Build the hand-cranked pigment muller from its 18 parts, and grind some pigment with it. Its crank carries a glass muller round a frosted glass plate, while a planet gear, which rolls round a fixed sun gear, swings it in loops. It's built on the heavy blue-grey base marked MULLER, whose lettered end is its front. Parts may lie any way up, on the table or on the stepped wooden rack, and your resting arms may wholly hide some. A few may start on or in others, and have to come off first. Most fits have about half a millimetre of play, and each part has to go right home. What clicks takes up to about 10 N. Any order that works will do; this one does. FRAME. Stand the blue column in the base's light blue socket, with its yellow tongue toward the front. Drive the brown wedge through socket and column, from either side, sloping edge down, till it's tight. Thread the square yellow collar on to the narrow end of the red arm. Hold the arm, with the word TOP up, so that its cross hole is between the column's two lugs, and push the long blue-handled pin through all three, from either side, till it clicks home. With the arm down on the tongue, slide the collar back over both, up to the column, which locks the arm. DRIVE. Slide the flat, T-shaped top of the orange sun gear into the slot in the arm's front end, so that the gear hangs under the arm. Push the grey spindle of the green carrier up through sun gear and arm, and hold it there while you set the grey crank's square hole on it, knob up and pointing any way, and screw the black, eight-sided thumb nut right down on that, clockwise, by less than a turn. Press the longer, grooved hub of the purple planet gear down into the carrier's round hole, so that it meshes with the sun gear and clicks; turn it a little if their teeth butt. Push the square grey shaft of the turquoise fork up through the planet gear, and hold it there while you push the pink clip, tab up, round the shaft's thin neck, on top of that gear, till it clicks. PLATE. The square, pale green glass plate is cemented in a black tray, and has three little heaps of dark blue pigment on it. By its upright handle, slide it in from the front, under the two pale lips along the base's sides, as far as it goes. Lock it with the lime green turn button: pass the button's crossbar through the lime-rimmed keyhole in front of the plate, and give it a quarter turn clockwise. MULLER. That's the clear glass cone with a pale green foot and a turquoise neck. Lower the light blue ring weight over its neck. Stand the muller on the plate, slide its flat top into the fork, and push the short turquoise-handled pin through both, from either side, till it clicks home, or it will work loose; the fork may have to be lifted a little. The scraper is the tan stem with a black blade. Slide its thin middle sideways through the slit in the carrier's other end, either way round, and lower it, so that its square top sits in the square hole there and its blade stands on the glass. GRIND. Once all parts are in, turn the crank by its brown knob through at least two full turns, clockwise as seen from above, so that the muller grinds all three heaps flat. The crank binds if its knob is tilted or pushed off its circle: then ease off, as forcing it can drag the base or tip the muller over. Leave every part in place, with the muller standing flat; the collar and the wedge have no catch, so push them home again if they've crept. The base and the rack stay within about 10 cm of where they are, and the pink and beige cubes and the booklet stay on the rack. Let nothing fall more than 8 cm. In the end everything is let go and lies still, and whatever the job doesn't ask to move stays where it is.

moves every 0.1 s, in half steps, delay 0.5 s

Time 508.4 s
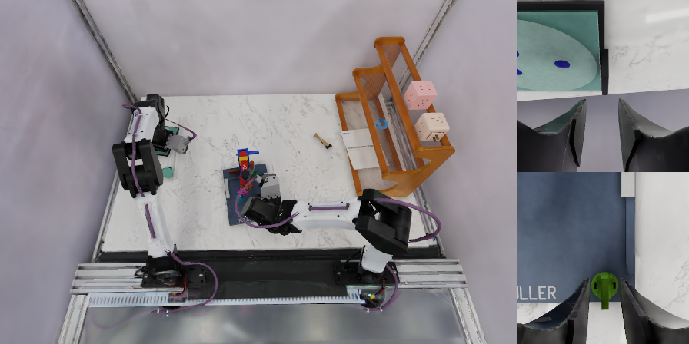C561 R505732341488571570599501516027 L394728406476597505481500402029

R500496500
hold
hold
R499496502
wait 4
R500496500500502500472
R500496500500502500472
R500496500500502500484
R500496500500500500495
R500496500500500500495
R499496502500500500495
hold
hold
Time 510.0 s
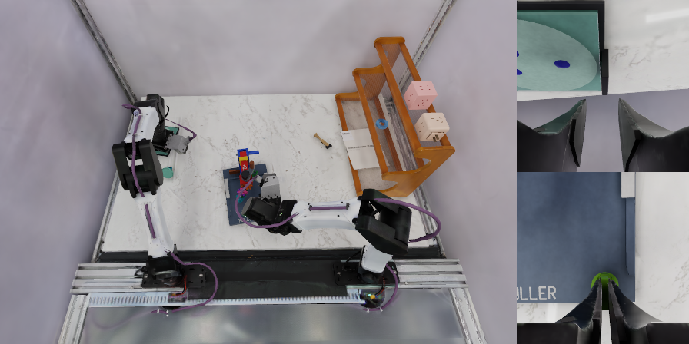C561 R505732342488571570599501516005 L394728406476597505481500402029

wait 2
R497498501500492500495
R496498499502482501495
R496498499502468501495
R494498498502454501495
R491498499504444501495
R490498498506438499495
R491498496507436497495
R491498496507434497495
R491498496507434497495
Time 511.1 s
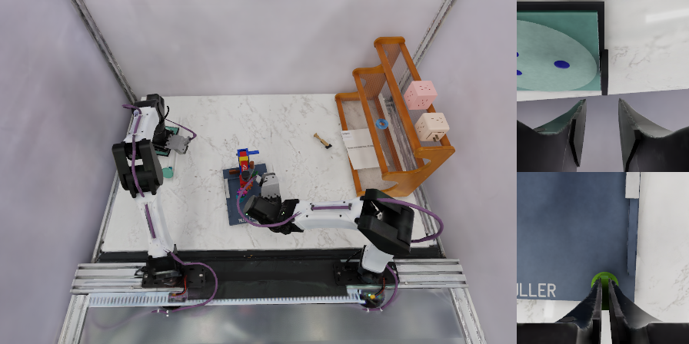C561 R505732341482572567597502525005 L394728406476597505481500402029

R491498496508432498495
R490498493507432500495
R490498493509432501495
R491498492509432501495
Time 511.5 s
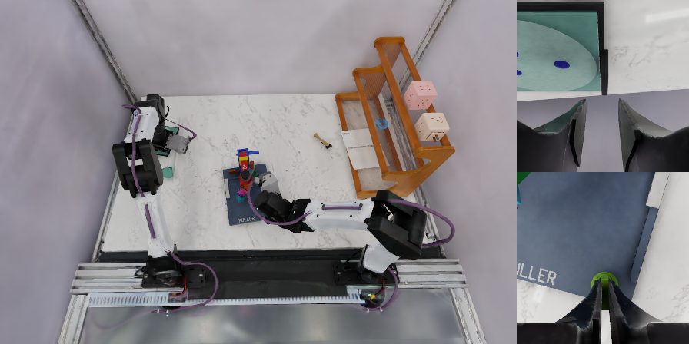C561 R504732341465572559587503548005 L394728406476597505481500402029

R491498492509432501495
R493498493508430503495
R491498492508430503495
R492498490509430504495
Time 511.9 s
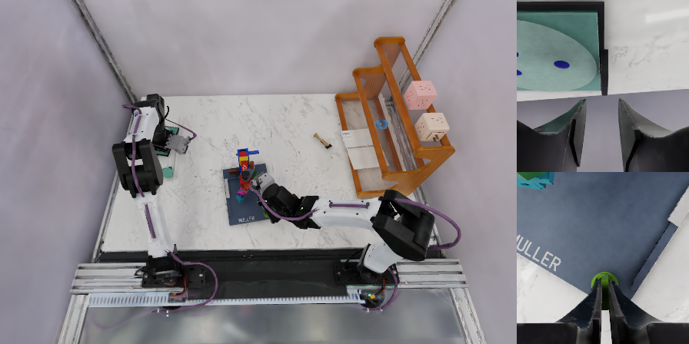C561 R504732340450573547571503571005 L394728406476597505481500402029

R492498490509432504495
R494498491508432503495
R492498490504432501495
R494498491504432501495
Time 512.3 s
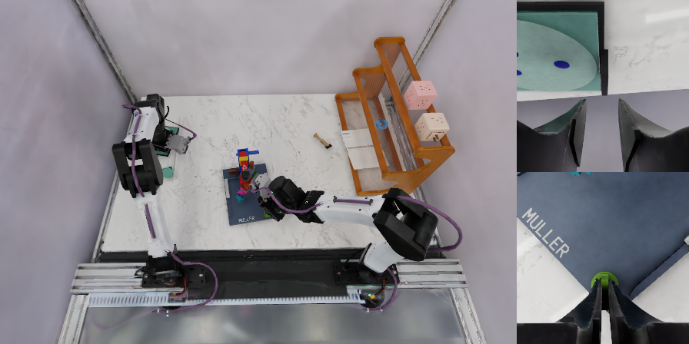C561 R503732340438573530548504588005 L394728406476597505481500402029

R496498492504432501495
R496498492505440503495
R496498492504448505495
R497498493504462505495
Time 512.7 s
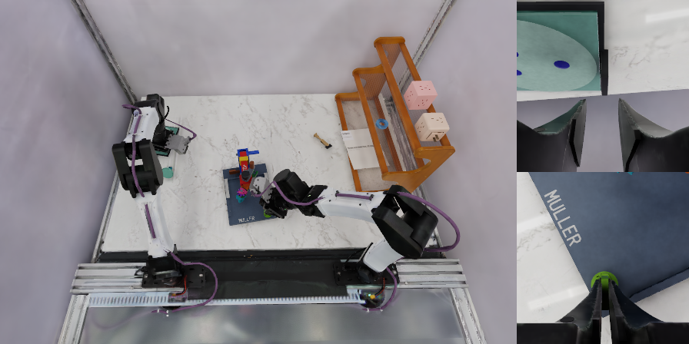C561 R503732339431572513521503598005 L394728406476597505481500402029

R496498495501476506495
R497498498501484506495
R497498498499490504495
R496498499497492505495
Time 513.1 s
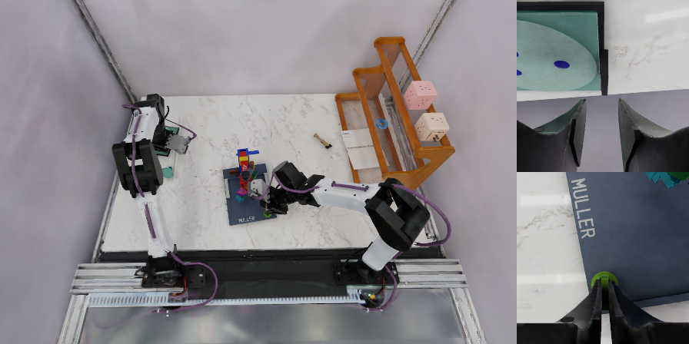C561 R503732338431573495495502600005 L394728406476597505481500402029

R497502498498494503495
R496504499498494503495
R496506499
R496506499
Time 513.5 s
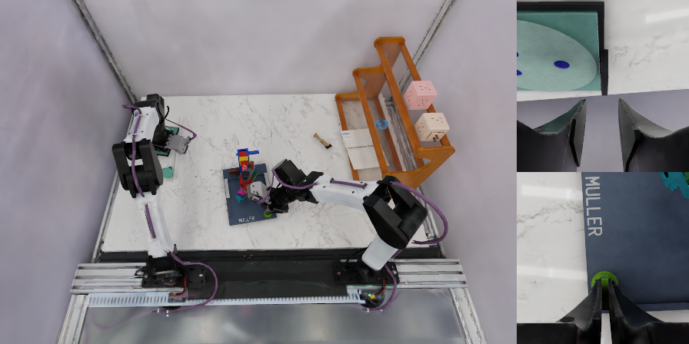C561 R503731337431572490487501599005 L394728406476597505481500402029

R496506499
R496502499
R496500499
R496498499
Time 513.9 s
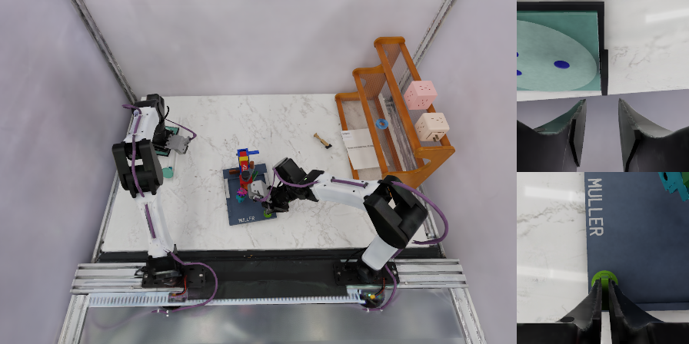C561 R503731337431571488485501599005 L394728406476597505481500402029

R496498499
hold
R496498499
hold
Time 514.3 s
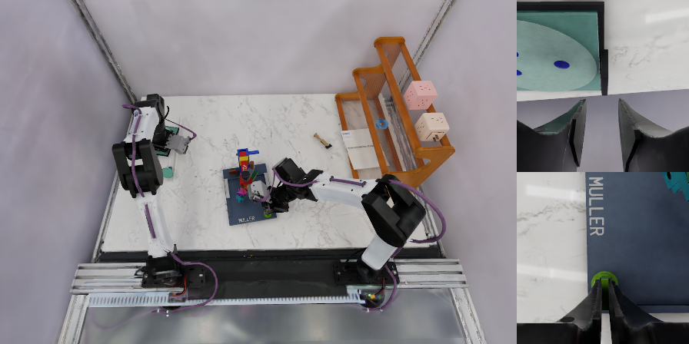C561 R503732337431571488484502599005 L394728406476597505481500402029

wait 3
R498496499
R501494498
R501490498
R501486498
R501482498
R501476498
R501472498
R501470498
R501472498
R501474498
R501476498
R501476498
R499476497
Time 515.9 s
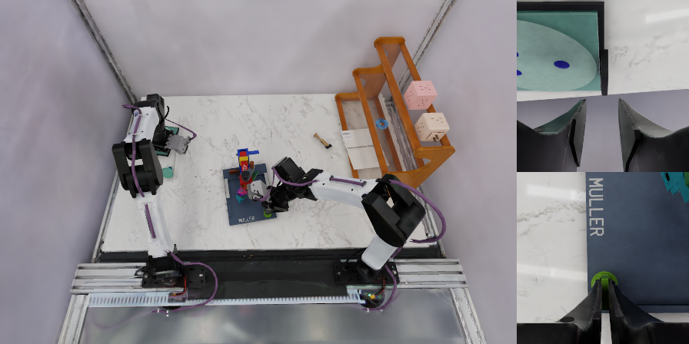C561 R503731337431572487484502599005 L394728406476597505481500402029

R501476498
R501480498
R502488497
R507504490
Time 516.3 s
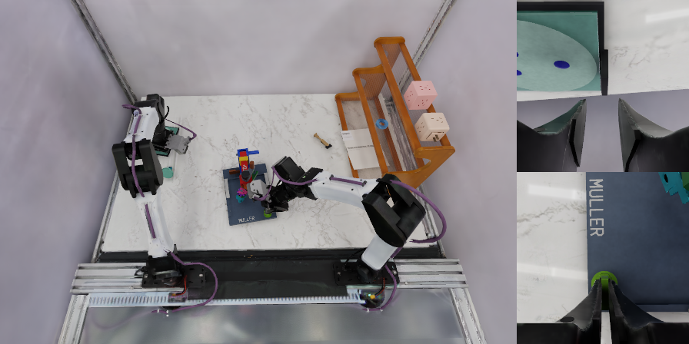C561 R503731337432572487484503599005 L394728406476597505481500402029

R507512490496500495495
R508512491496500495495
R507512493
R506510495
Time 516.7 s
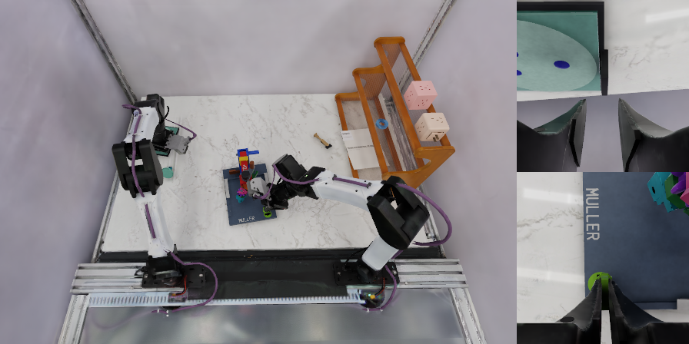C561 R502726339429570489484499599005 L394728406476597505481500402029

R505510496
R504508498
R504508498
R504508498
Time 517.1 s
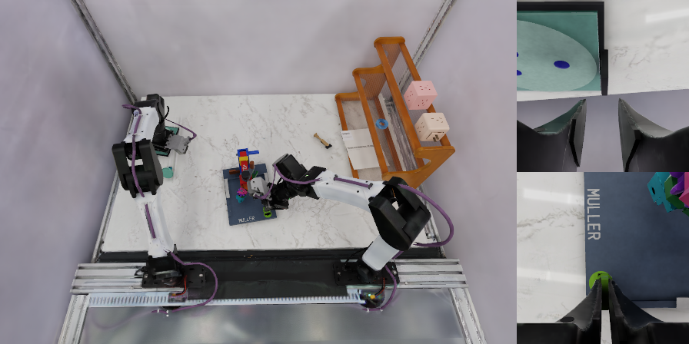C561 R503726338430570489484500599005 L394728406476597505481500402029

R504508498
R504508498
R504508498
R504508498
R503506499
R503506499
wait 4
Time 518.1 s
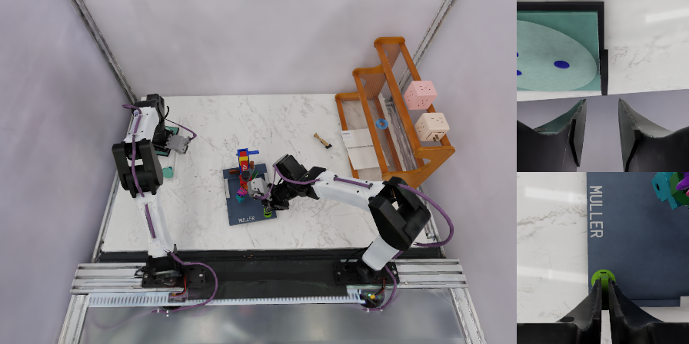C561 R503727337430571488484501599005 L394728406476597505481500402029

hold
L497510501
L493520500
L490528500
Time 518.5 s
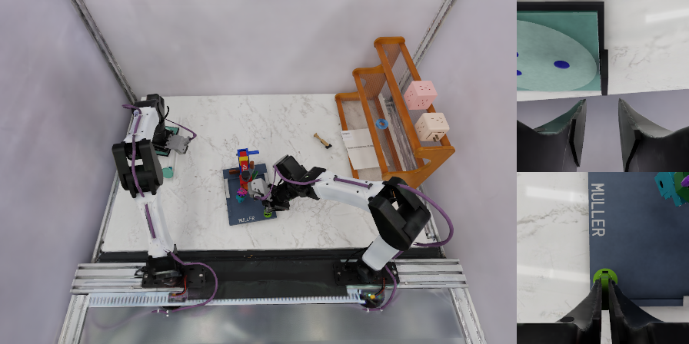C561 R503727337431571488484501599005 L394728406476597505481500402029

L488530504
L487528508
L487528508
L490526508
L490528508
L491530506
L489536505
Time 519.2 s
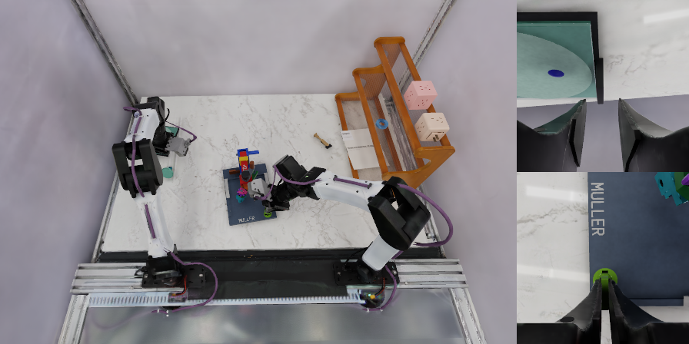C561 R503728337431571488484501599005 L393731405476597504481499402029

L491534503
L492528504
L493526503
L496524502
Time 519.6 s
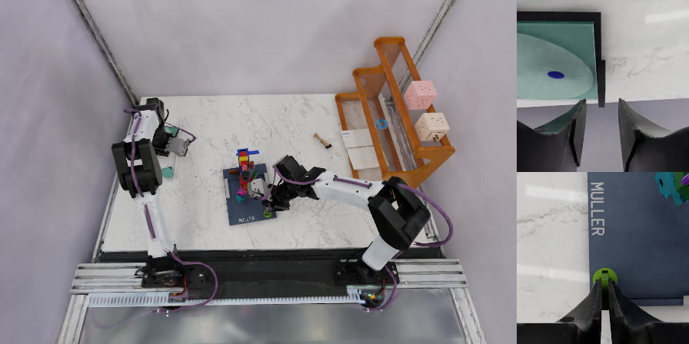C561 R503728337431571488484501599005 L392732406475597505482501402029

L496524502
L494524501
L494522501
L497514501
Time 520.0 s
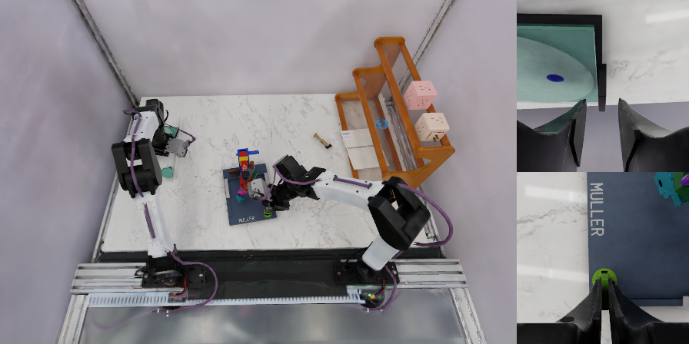C561 R503728337431571488484501599005 L392733406475597506482501402029

L499504502
hold
hold
L502498501502500501471
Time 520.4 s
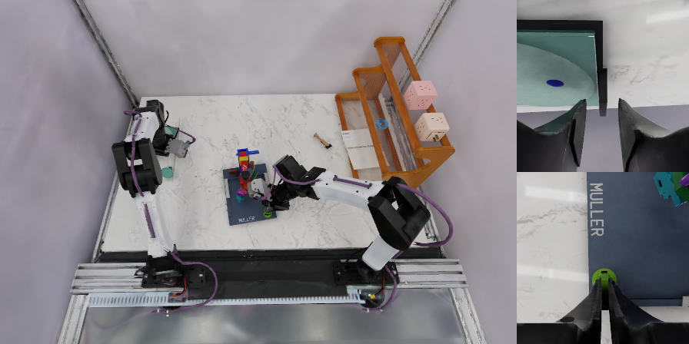C561 R503728337431571488484501599005 L391736406475597505481500402029

L502498501502500501471
L502498501502500501483
L503498499502500501494
L503498499502500501494
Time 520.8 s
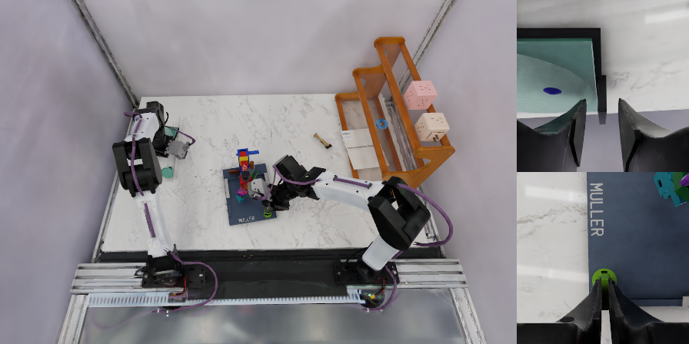C561 R503728337431571488484501599005 L391736406475597504481499402029

L501498498500500500494
hold
hold
hold
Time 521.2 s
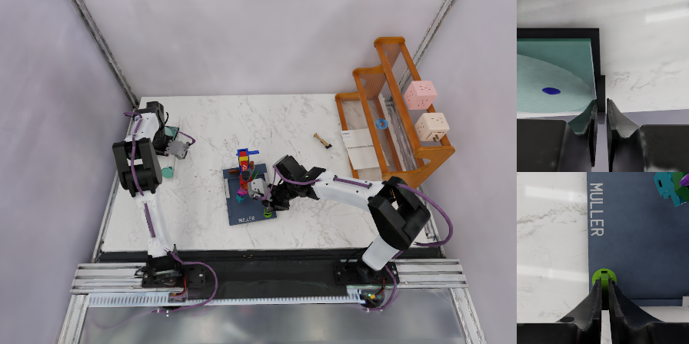C561 R503728337431571488484501599005 L391736406475597504481500402007

hold
L501486498
L501472498
L499460497
L499448502
L498450503
L500454507
L498460510509500501494
L497460515509500501494
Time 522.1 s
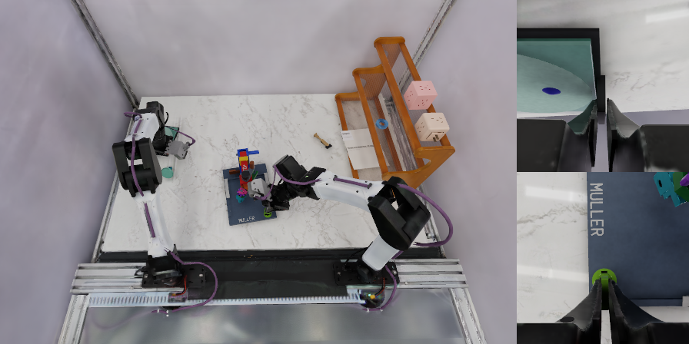C561 R503728337431571488484501599005 L391736406475597504481499402007

L497460515510498502494
L497460515509500501494
L499462516510500502494
L497466515509500501494
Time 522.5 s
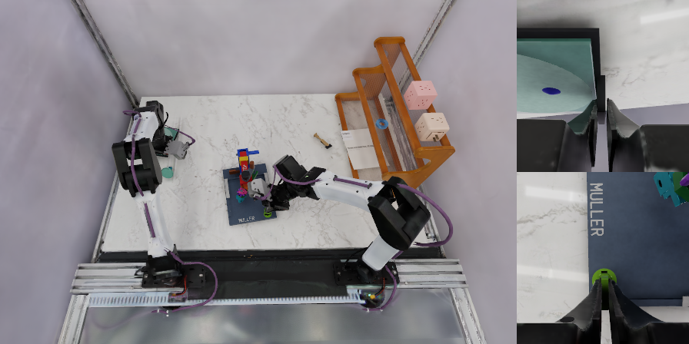C561 R503728337431571488484501599005 L391735404476597501481496402007

L499474512509500501494
L499478509507500500494
L498482506
L499488504
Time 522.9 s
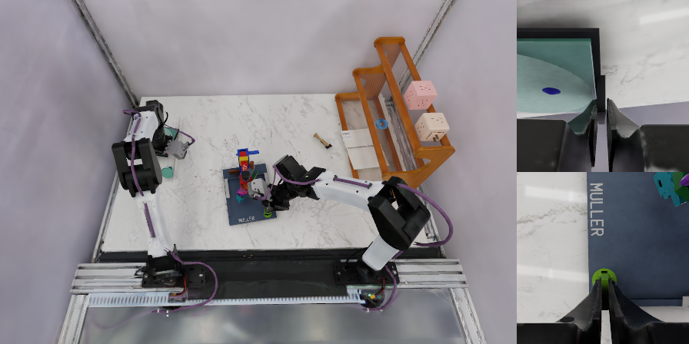C561 R503728337431571488484501599005 L391734404476597501481496402007

L501496503
hold
L501504503
L499504502
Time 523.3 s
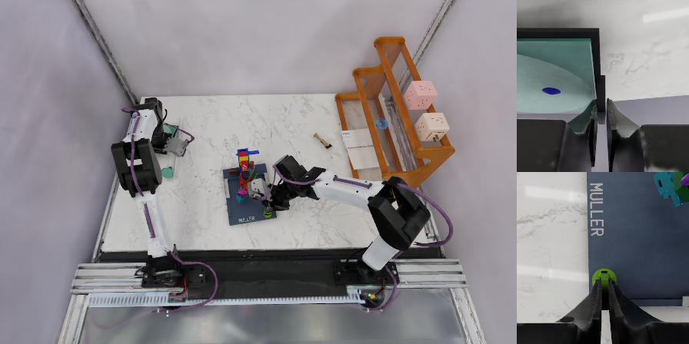C561 R503728337431571488484501599005 L391730405475597504481499402007

L499504502
L499504502
L501504503
L500504500
L500504500
L500504500
L501504498
L501504498
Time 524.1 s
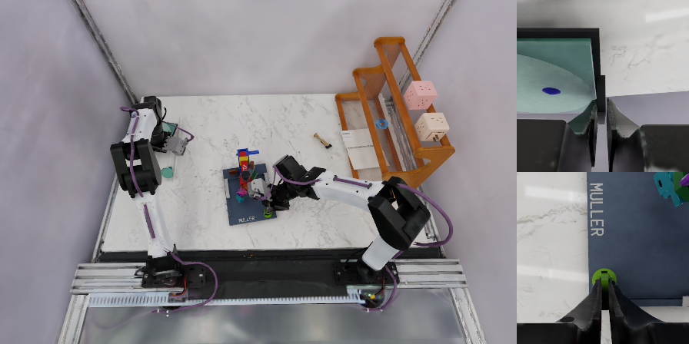C561 R503728337431571488484501599005 L391730406475597505481500402007

L499504497
R508490503 L500500493501498503494
R517482504 L501498491
R529472511501502503495 L501490481504496508494
R538460519500504507495 L502480470506494512494
R548446536502506518495 L501466460512490518494
R551440545503508527495 L501452460517488524494
R542450534503504527495 L502456470517488524494
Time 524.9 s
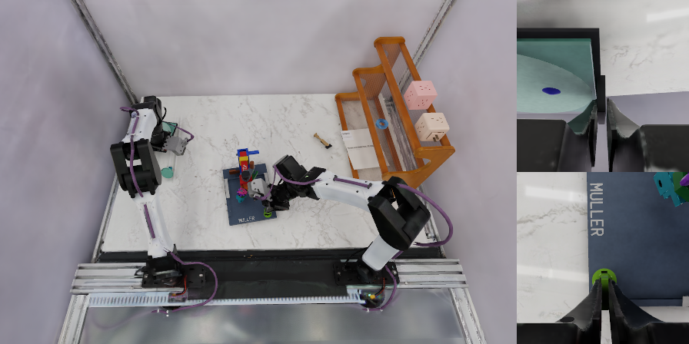C561 R504728337431571488484501599005 L391730406475597506481501402007

R542456531502504528495 L509458462519488525494
R539456532503502531495 L513462453518486527494
R544448542504504537495 L517464437516484526494
R547442552507508539495 L525462432514486522494
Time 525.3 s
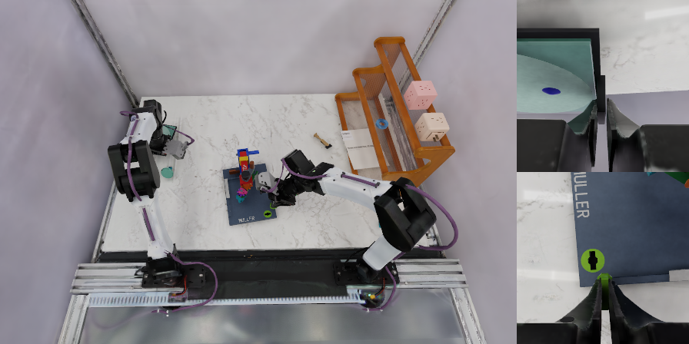C561 R512723346426568495494500600005 L392726399470595508483503401007

R543438550509506540495 L531466431513488516494
R539438546510504538495 L536474427511488512494
R522448528510500531495 L525486442506490509494
R523448530510500531495 L529494440503490507494
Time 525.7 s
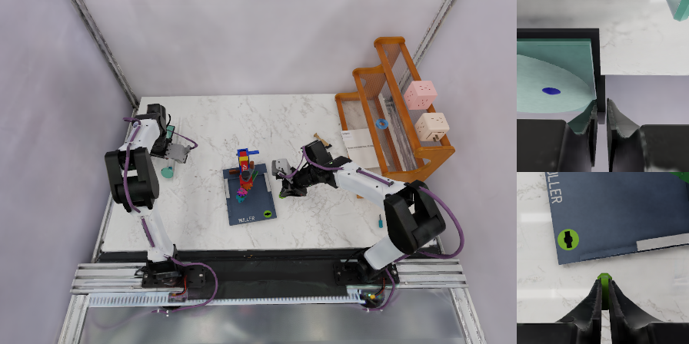C561 R519720352420560500501502600005 L395722392463592512486507401007

R524446536510500534495 L533498435499492504494
R534444546509504536495 L544502419496492502494
R529452539508504530495 L535502432496494502494
R520456534506502526495 L535500429494492501494
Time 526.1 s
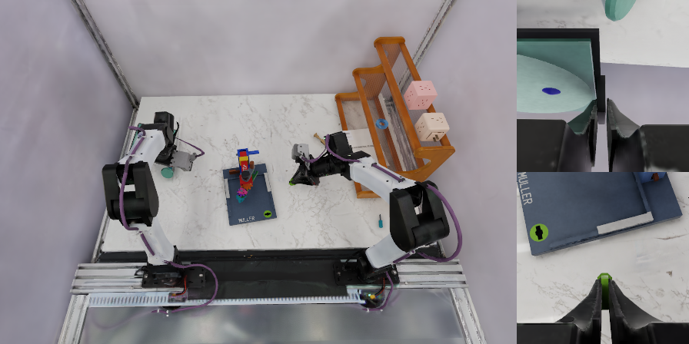C561 R528714362413548509511502599005 L401716383460590517487513402007

R516456530505500525495 L535506425493492500494
R522454535503502527495 L546510410491494499494
R520458531504502522495 L538512424491494499494
R515458527505502521495 L539510423491494499494
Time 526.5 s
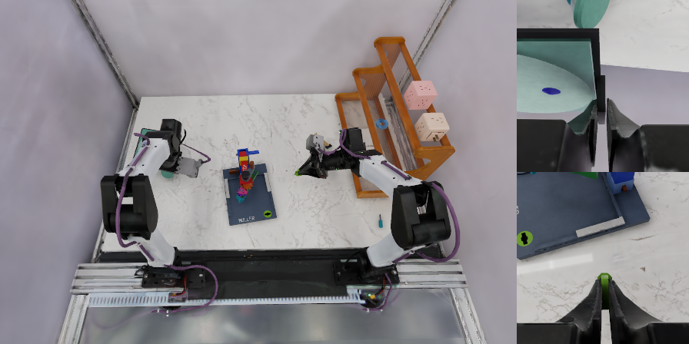C561 R534710369408537516517500599005 L408714374461590519488515402007

R507456522507498517495 L538512421490492498494
R507460522506498516495 L547516408488494496494
R507466517505498513495 L536514420487494498494
R503470514505498511495 L534512419490492498494
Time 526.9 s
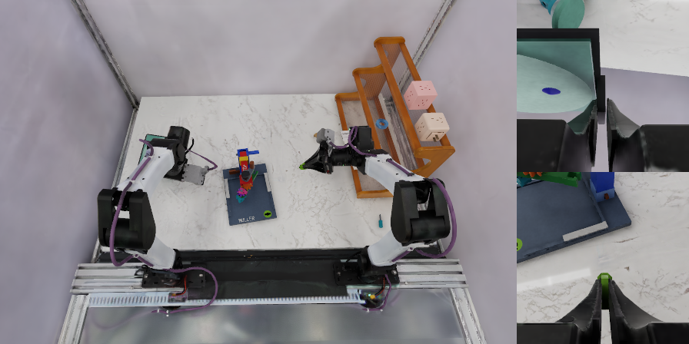C561 R538708373406529520521502598005 L415713365463591520488516402007

R499470509506496509495 L535512417488490499494
R498472506504496508495 L545516404487492498494
R498476503504496508495 L533514418486492500494
R499478504504496505495 L528514417486490500494
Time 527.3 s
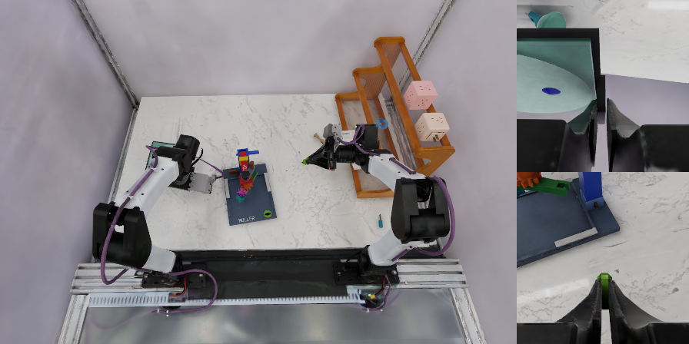C561 R540705376405524522523502597005 L422712356466592520488517402007

R499480504504496505495 L528514415484490501494
R499486504 L538514403484492501494
R500494500 L528512417486492503494
L522510416488488504494
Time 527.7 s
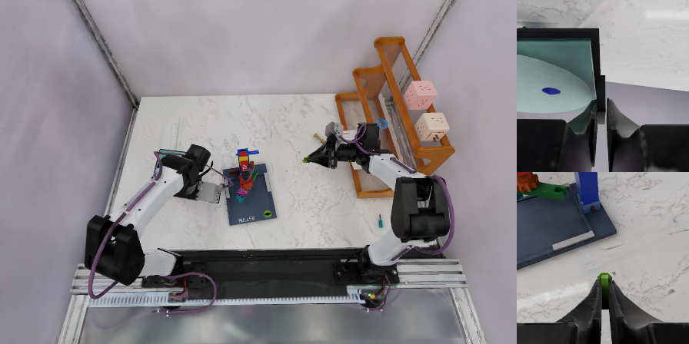C561 R540704376405522522523502597005 L430711347471593521488518402007

R499504497 L522510413487486505494
R501504498 L530510404487490505494
L520512419485490507494
L514510420487488508494
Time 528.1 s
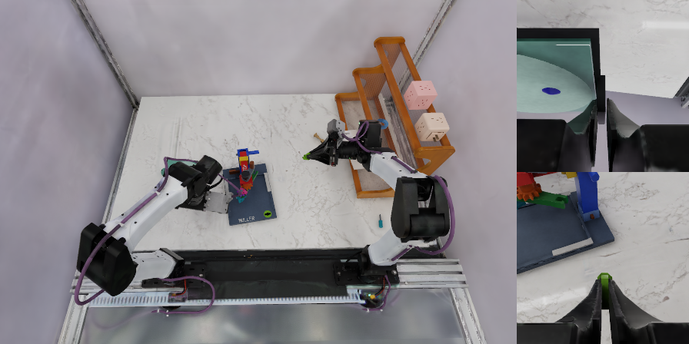C561 R539701377404519521521500598005 L438710338476595520487517402007

L515508418489486509494
L527504409490490508494
L516504424490490508494
L517500429492484509494
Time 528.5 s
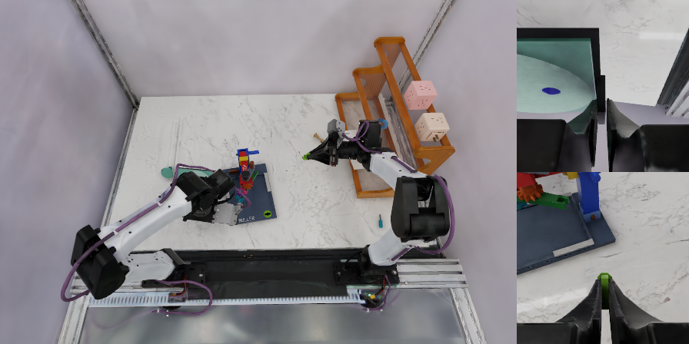C561 R539701377404519520521500598005 L446710328481596519487517402007

L523498431492482509494
L536496423494486508494
L529498437493488510494
L534504448492484512494
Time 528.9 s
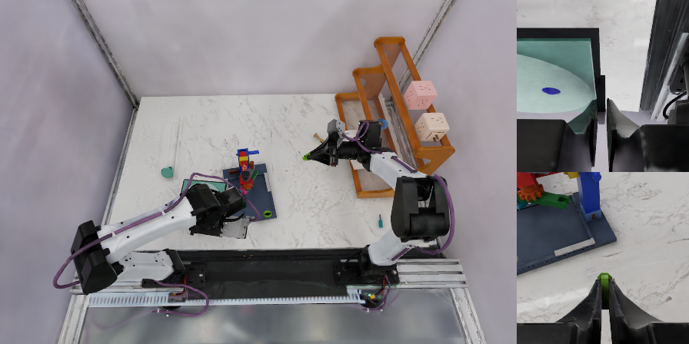C561 R539701377404519520521501598005 L453710317484597516487514402007

L541510458491480513494
L560514456490482515494
L547514464491486513494
L553520476489484512494
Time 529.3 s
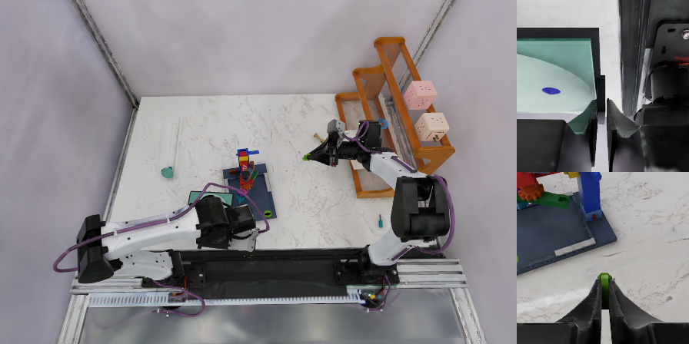C561 R539701377404519520521501598005 L460710308487598513489512401007

L557524488488482514494
L572528491485482514494
L555528494488484514494
L554530496485484514494
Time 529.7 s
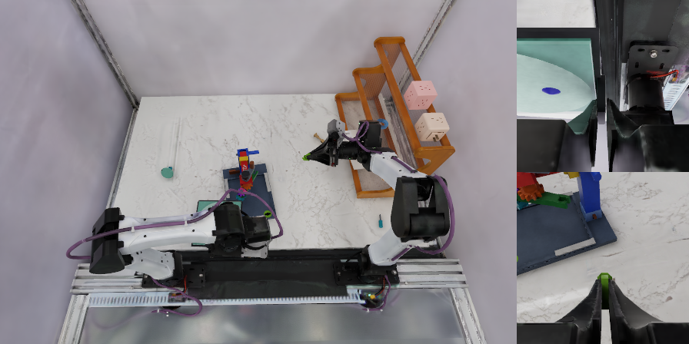C561 R539701377404519520521501598005 L469711302486599508494507400007

L554528499485482514494
L558530501484482516494
L553534500485482519494
L546532498485484519494
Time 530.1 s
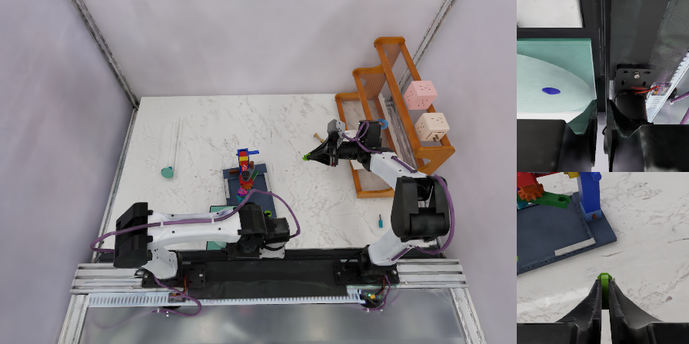C561 R539701377404519520521501598005 L481714301485599502500502400007

L525524495487486518494
L516522494487488518494
L507522493487488518494
L502518494490490518494
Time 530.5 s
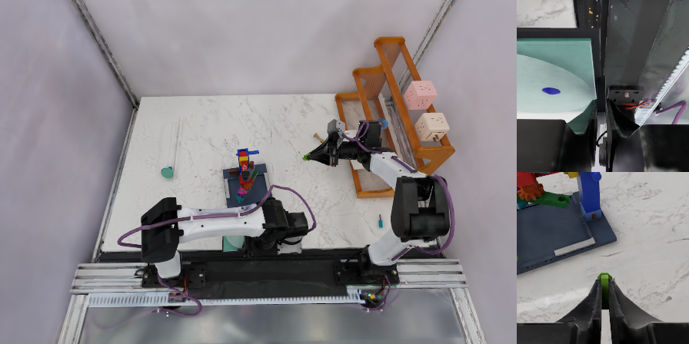C561 R539701377404519520521501598005 L492717302485599495506496400007

L495526494491492520494
L488530492491492520494
L492532494492492519494
L489528495493492517494
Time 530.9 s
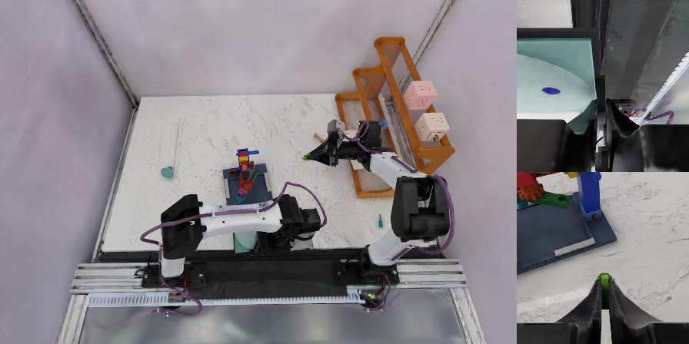C561 R539701377404519520521501598005 L499720303485598490510492401007

L489528495494494515494
L488528496494494515494
L483532496496494517494
L482536495495494518494
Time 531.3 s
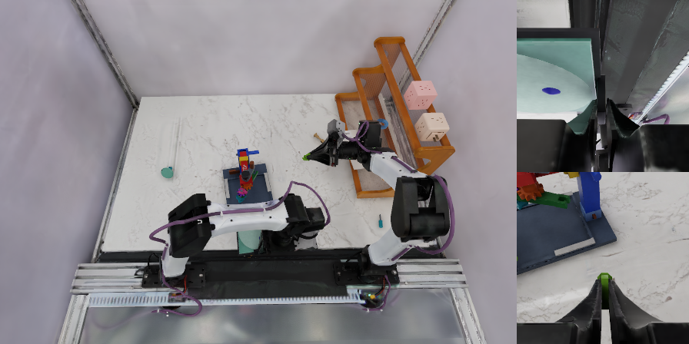C561 R539701377404519520521501598005 L501722303484598488511490401007

L479532495495494518494
L475528495495494518494
L471526492495494521494
L470524491495494521494
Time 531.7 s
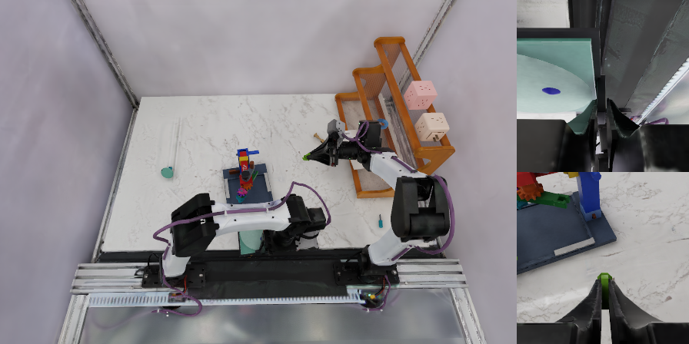C561 R539701377404519520521501598005 L503724303485598488512489401007

L468524490494496523494
L468524490494496523494
L468520490494496520494
L471512492496496517494
